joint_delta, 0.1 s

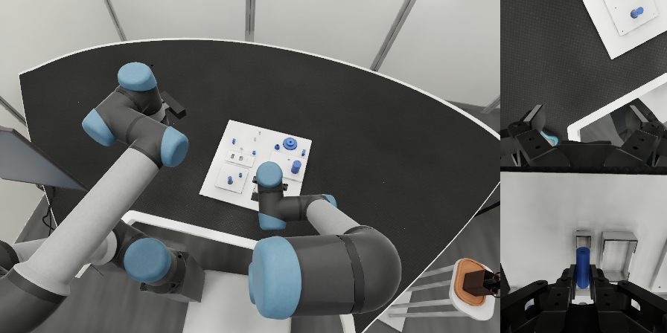R joints -172 -95 150 -163 -97 197, 335 -94 62, 31 -7 -95, 18 98 -2, 14. L joints -203 -116 117 -89 -90 17, 326 259 295, -3 2 -100, -64 -77 0, 85. Camera -124 -36 1061, 47 2 -88, 9 -100 2

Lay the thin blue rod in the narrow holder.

R501522523438499511487
